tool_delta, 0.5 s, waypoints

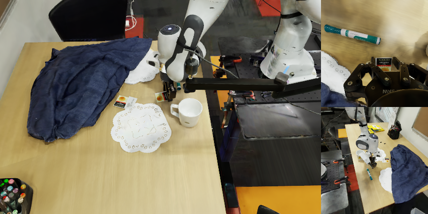R 35 944 834, 0 100 0, 29 0 -96, 63. Camera 951, 0 78 63, 100 0 0

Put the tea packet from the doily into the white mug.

R502501498500500500448
